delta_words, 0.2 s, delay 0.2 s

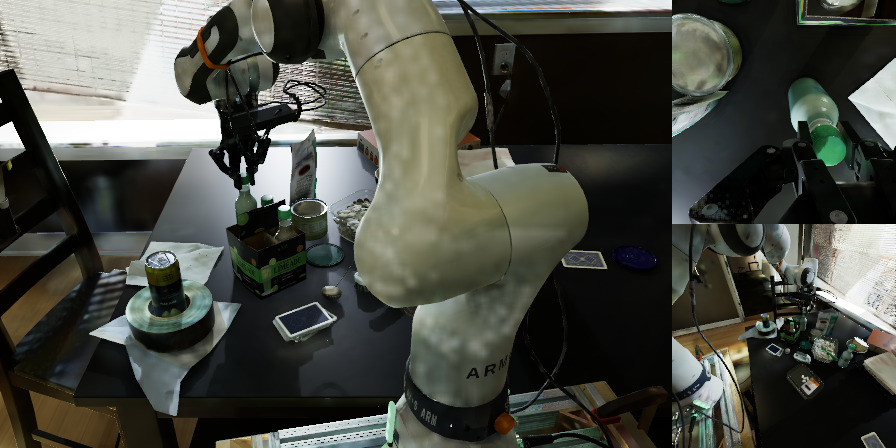R -202 622 1165, 1 100 -2, -79 -1 -62, 28. Camera 772, -1 53 85, 100 1 0

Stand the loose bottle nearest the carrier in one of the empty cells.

R left 5 down 2 away 9 tipaway 1 close 28
